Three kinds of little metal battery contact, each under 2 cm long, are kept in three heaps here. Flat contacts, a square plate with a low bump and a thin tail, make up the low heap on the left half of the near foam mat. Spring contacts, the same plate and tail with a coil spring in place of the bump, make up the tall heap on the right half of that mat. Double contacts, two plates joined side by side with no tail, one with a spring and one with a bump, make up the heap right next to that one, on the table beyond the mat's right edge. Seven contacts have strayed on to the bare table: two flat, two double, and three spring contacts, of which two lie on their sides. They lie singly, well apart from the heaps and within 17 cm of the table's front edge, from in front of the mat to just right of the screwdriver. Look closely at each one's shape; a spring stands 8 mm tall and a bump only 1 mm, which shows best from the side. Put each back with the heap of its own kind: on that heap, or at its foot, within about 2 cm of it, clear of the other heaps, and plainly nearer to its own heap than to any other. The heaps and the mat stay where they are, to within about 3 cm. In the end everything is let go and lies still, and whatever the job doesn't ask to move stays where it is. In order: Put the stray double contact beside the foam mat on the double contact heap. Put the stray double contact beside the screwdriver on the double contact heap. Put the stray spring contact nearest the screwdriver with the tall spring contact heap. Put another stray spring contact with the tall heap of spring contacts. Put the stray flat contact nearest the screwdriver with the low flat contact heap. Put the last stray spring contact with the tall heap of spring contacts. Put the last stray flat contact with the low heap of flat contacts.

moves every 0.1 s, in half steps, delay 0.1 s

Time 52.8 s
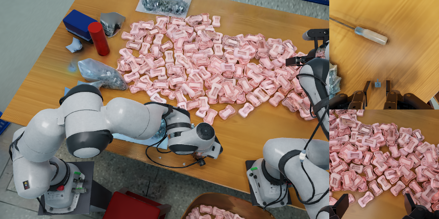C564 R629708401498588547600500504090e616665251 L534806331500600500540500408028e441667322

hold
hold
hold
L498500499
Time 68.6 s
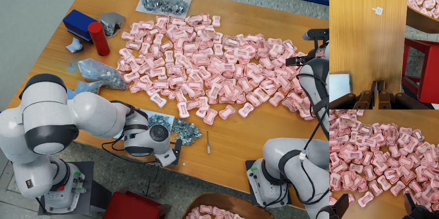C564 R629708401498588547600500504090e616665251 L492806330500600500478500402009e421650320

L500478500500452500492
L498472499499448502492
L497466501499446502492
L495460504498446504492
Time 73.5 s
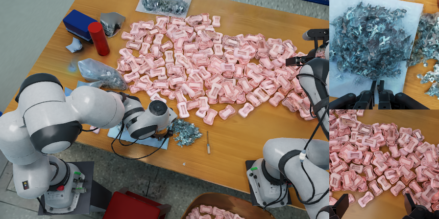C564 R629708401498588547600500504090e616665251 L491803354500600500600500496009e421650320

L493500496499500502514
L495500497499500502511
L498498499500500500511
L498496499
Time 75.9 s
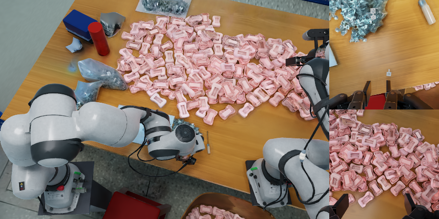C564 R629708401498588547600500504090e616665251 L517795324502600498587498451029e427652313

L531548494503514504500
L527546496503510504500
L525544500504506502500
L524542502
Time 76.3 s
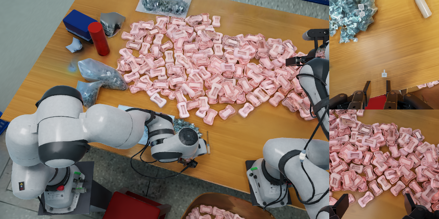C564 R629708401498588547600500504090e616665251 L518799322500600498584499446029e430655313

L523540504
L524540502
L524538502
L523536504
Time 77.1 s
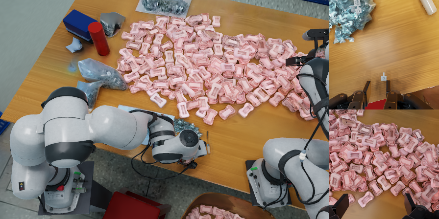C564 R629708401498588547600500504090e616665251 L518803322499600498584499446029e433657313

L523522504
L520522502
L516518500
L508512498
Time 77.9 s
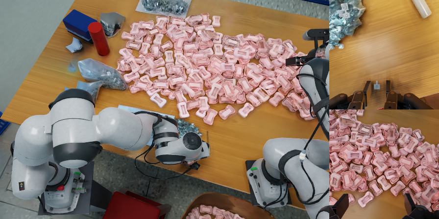C564 R629708401498588547600500504090e616665251 L522807322500600500583500445029e436660314

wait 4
L497502501
L497504501
L497508501
L497510501
L497510501
L497510501
L497510501
L497510501
L497510501
L498510499
L498510499
L497510501
L497510501
L498510499
L498510499
L498510499
L497510501
L497508501500502500472
L498506499500502500472
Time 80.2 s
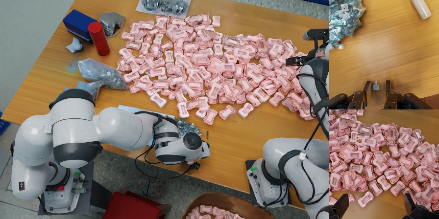C564 R629708401498588547600500504090e616665251 L522807322500600500584500445028e437660314

L498506499500502500473
L496506498500502500489
L494500499500502500492
L494500499500502500492
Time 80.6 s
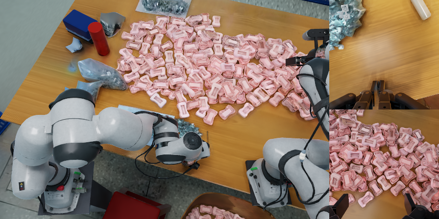C564 R629708401498588547600500504090e616665251 L522807322500600500584500445009e436660314

L494500499500502500492
L494500499
L494492499
L494484499
L486470504
L477456508
L455442521
L432430533
L407428545
L393428553
L393436551
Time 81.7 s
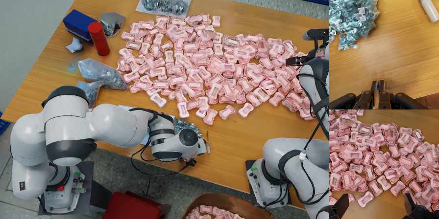C564 R629708401498588547600500504090e616665251 L517803326500600500584500446009e432656315

L393442551
L394448547
L401454544
L400456546
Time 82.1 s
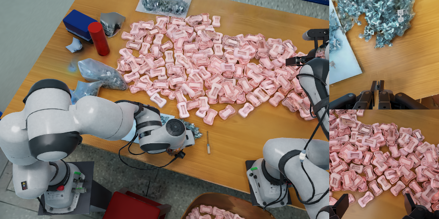C564 R629708401498588547600500504090e616665251 L504799334499600501584502446009e423650316

L399458547
L404460546
L404460546
L404462546
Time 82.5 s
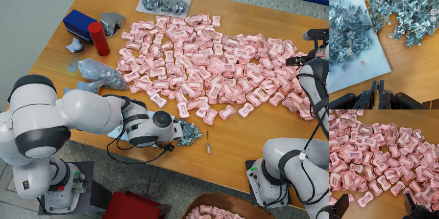C564 R629708401498588547600500504090e616665251 L492797342498600501584502445009e416646317

L408464543
L407466545
L407466545
L411468542496502495492
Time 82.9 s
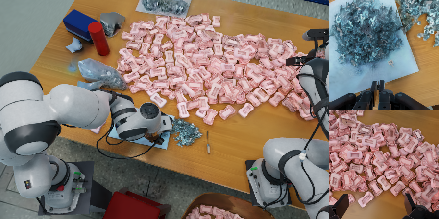C564 R629708401498588547600500504090e616665251 L480796350498600501584503445009e409644318

L410470544496502495492
L410472544496502495492
L415474543497502494492
L414476544497502494492
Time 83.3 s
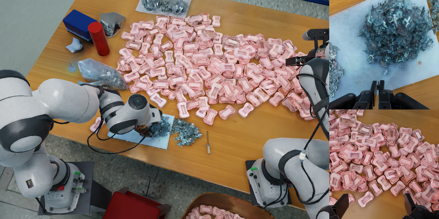C564 R629708401498588547600500504090e616665251 L468795358497600501584503445009e404642318

L414478544498502495492
L429480534498502495492
L432484533498504495492
L435488531498504495492
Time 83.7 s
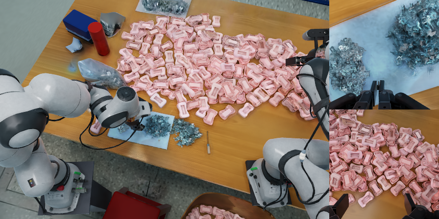C564 R629708401498588547600500504090e616665251 L458796366497600500584503446009e400641320

L448486524498504495492
L452492522499504493492
L459496516499504493492
L464498512498504495492
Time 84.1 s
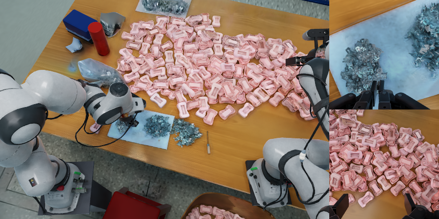C564 R629708401498588547600500504090e616665251 L451797371497600500584502446009e399641321

L471498507
L479502505
L487506502
L488510500
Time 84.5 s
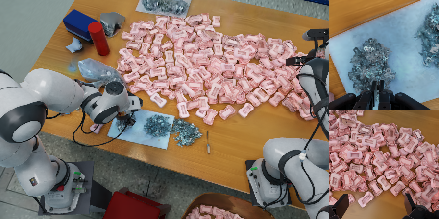C564 R629708401498588547600500504090e616665251 L447798373498600501584502445009e398641322

L488512500
L488514500
L488514500
L491510500
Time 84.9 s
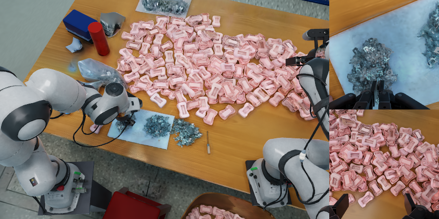C564 R629708401498588547600500504090e616665251 L447801373498600501584502445009e401642323

L493504501
L494498499
L496492500
L497490501
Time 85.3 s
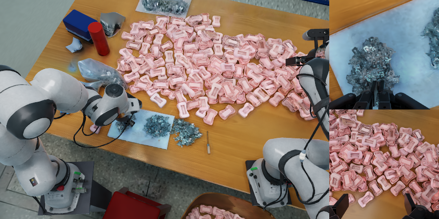C564 R629708401498588547600500504090e616665251 L446803373497600500584502445009e402643325

L497490501
L498490499
L499490497
L500490496
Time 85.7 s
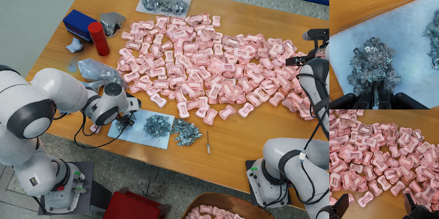C564 R629708401498588547600500504090e616665251 L446803373498600500584501445009e402643325

L501490494
L501490494
L499494493
L497496494
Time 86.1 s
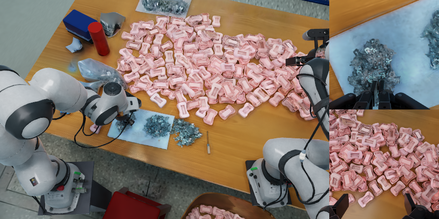C564 R629708401498588547600500504090e616665251 L446802374499600500583500444009e402642324

L496498495
L497500496
hold
hold
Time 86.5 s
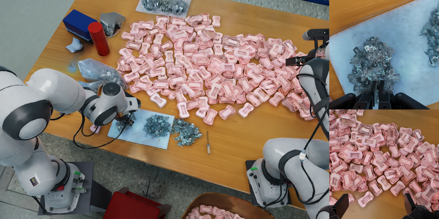C564 R629708401498588547600500504090e616665251 L446801373500600500583500445009e401642324

hold
L500502500500500500514
L500502500500500500511
L500498500500500500511
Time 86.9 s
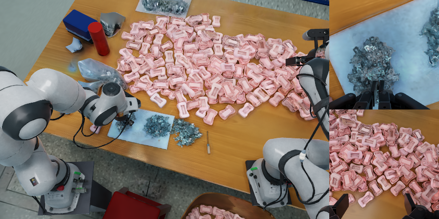C564 R629708401498588547600500504090e616665251 L446801373500600500583500444013e401642324

L500496500
L500490500
L500484500
L500470500
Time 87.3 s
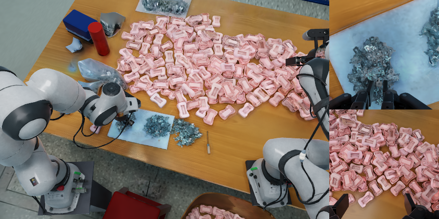C564 R629708401498588547600500504090e616665251 L446801373500600500583500444019e400642323

L500456500
L507440499502498501511
L514426499502498501511
L536420492504496502540
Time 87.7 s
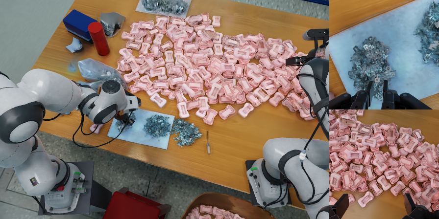C564 R629708401498588547600500504090e616665251 L447796372500600499583499444025e396640320

L558418486504496502540
L577428480504496502540
L582444479505498503540
L575460484504498505533
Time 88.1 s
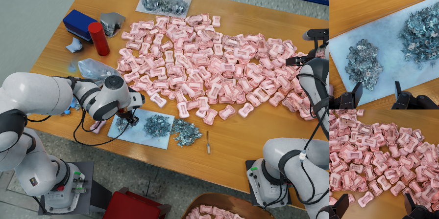C564 R629708401498588547600500504090e616665251 L454785369502600498583498445063e388638314

L568466487504496505521
L564464492503496506509
L549462497503496504500
L536460501503496504500
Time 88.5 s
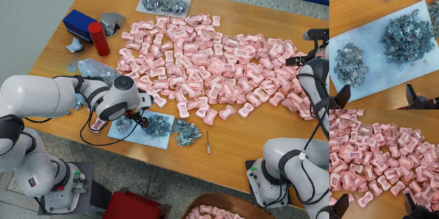C564 R629708401498588547600500504090e616665251 L464779365501600499583498444090e388638312

L519470506503496504500
L511480506503494504500
L508490507503494504500
L506496506503494504500
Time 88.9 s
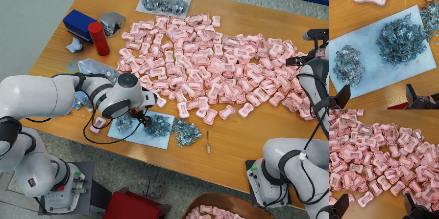C564 R629708401498588547600500504090e616665251 L466775365501600498583498444090e387638312

L506498506503496504500
L508498507504496502500
L508498507
L505500507
